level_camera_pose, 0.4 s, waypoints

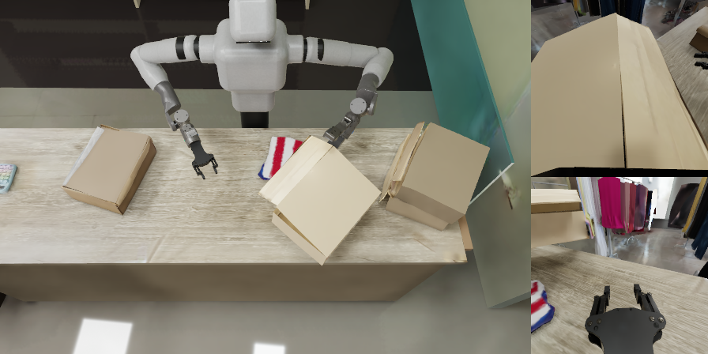R -216 1432 757, 46 13 -88, -89 0 -46, 45. L 188 1341 736, -56 55 -62, -76 -4 65, 3. Camera 1573, 0 89 46, 100 0 0
R446858439546513412411500454045 L547835434444555438424496565003

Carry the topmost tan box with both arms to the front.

L532846436435554447434495575000
